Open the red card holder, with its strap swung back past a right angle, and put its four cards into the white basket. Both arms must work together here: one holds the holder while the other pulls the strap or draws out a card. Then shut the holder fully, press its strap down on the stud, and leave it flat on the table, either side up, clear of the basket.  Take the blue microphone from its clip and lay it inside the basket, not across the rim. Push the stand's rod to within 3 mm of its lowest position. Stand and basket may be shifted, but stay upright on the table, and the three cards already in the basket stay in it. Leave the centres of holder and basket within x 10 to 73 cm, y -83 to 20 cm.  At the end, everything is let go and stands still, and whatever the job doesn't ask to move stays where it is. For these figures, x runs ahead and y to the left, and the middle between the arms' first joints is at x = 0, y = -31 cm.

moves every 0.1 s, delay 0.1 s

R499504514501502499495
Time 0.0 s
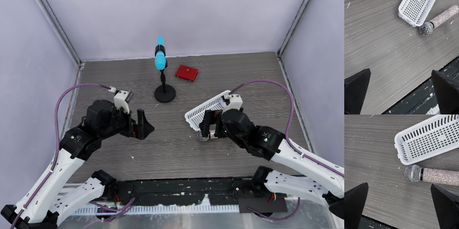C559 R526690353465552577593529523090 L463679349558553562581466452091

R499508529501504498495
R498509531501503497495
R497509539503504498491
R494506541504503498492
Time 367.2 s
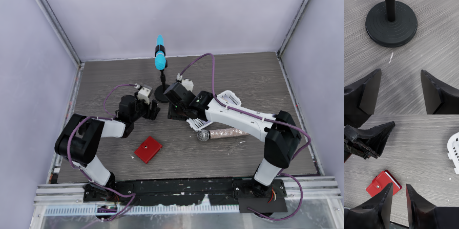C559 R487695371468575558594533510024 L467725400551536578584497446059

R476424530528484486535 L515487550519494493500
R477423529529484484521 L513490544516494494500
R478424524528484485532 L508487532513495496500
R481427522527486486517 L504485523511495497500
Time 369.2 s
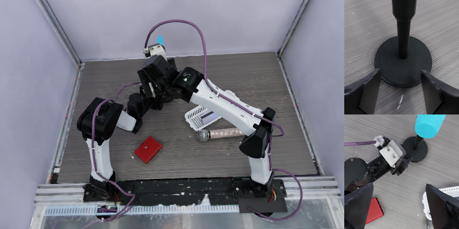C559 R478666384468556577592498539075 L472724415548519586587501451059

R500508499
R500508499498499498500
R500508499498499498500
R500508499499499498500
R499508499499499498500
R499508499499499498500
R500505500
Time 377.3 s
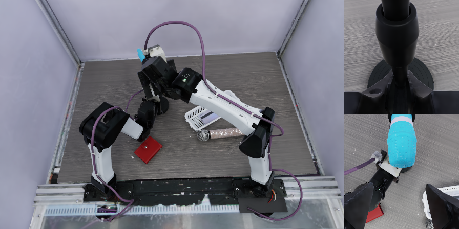C559 R478667384469557576592498540075 L469725408517522596598501483016

L498499498503499500490
L498499497503500500490
L498499497
L498499498
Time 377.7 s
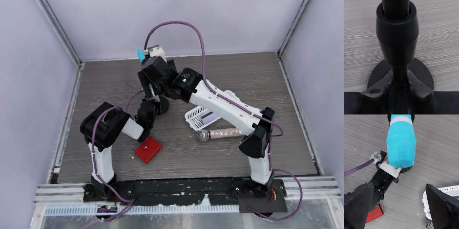C559 R478667384469557576592498540075 L469725408517520596599501483016

L499499499
hold
hold
hold
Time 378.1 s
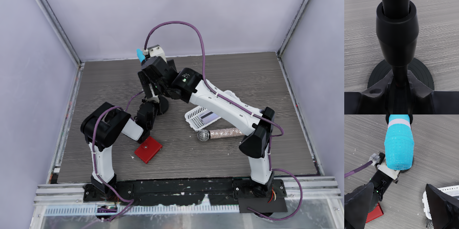C559 R478667384469557576592498540075 L469725407517519597598501483016

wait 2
R496500508
R491499516
R486500524499499499500
R488505527498499497500
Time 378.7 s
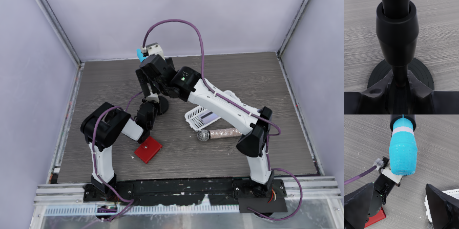C559 R473665387466554577592500540075 L469725407517519597598501483016

R496510522497499495500
R502515517497499494500
R504515511497499494500
R503511510497499496500
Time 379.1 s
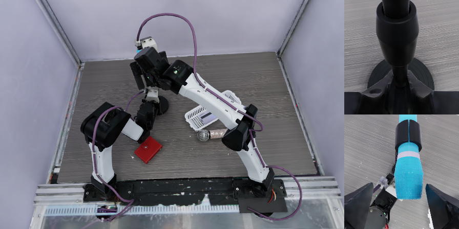C559 R470666394466555576591500541075 L469725407517519597598501483016

R503511510498500496500
R504512510498500496500
R505514509497500496500
R504512509498500496500
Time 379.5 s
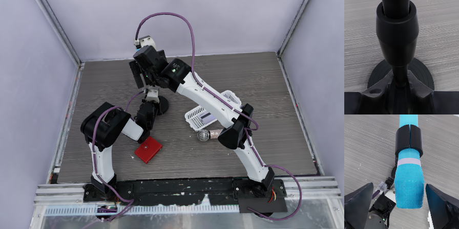C559 R468668396466555576591500541075 L469725407517519597598501483016

R504510507498500497500
R505510506498500496495
R505510506498500497495
R505509506498500497476
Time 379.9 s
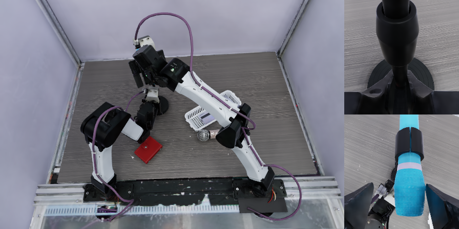C559 R468669398466555576591499541071 L469725407517519597598501483016

R504509504498500497479
R503508502498500498484
R499507499
R500507498
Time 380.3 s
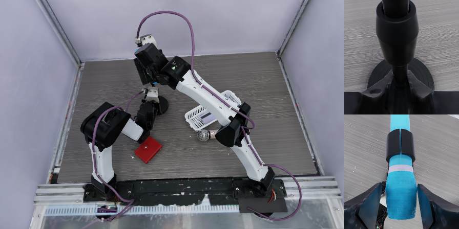C559 R470669400468556577592498540051 L469725407516519597599501484016

R499507498
R499507498
R499507498498499498478
R500507498498499498478
R498506498498499499484
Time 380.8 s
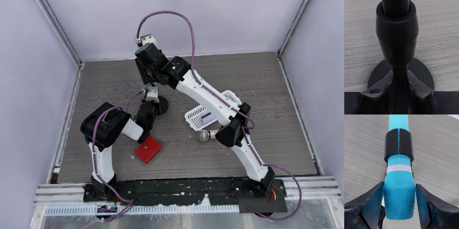C559 R470669400468556577592497540045 L469725407516520597599502484016

R499506499498500499484
R500506499498500499484
R500505499
R500506499
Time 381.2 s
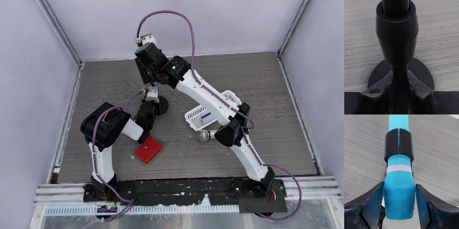C559 R470669400469556576592497540045 L468725407516520597599502484016

R500505499
R500505499
R500505499
R500505499
R500505499
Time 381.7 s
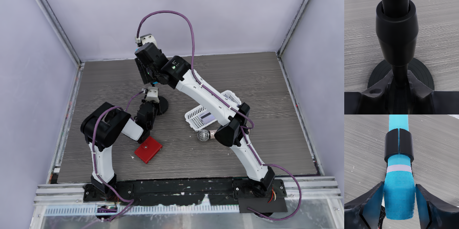C559 R470669400469556576592498539045 L468725407516520597599502484016

R500505499
R500505499
R500505499
R500504498
R500505498
R500505499
R500505499
R500504499
R500504499
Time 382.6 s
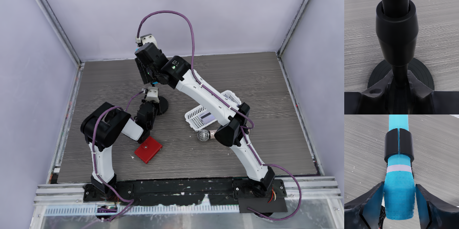C559 R470669400469556576592498539045 L468725407516520597599502484016

R500504499
R500504499
R500504499
R503502491
R506501484
R514498467
R521492452
R528488433499498497490
